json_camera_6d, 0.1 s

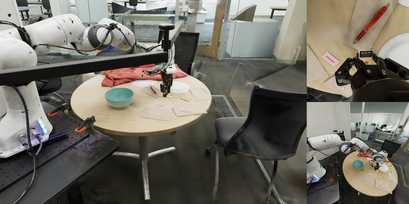R 86 -53 1368, 0 87 49, 48 -43 76, 56. Camera 632, 0 -87 -49
{"arm": {"position": [0.086, -0.053, 1.368], "rotation": [-0.877, -0.233, 0.420, 0.480, -0.430, 0.765], "gripper": 0.056}}

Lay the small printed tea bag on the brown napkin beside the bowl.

{"arm": {"position": [0.081, -0.075, 1.351], "rotation": [-0.877, -0.233, 0.420, 0.480, -0.429, 0.765], "gripper": 0.047}}
